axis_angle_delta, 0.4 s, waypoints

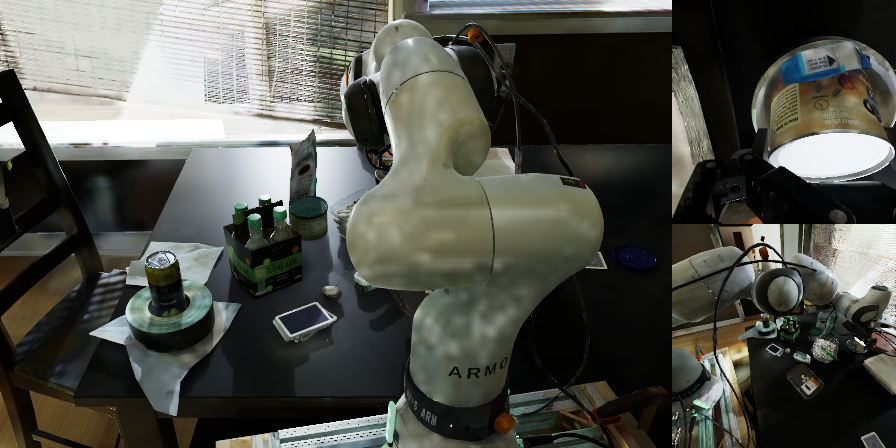R 821 -166 79, 19 -5 -98, 29 96 0, 88. Camera -491 229 772, 83 -15 -53, -18 -98 -1

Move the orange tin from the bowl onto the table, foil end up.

position: 1.0 -0.1 -0.4; rotation: -0.48 -0.57 -0.66 1.5
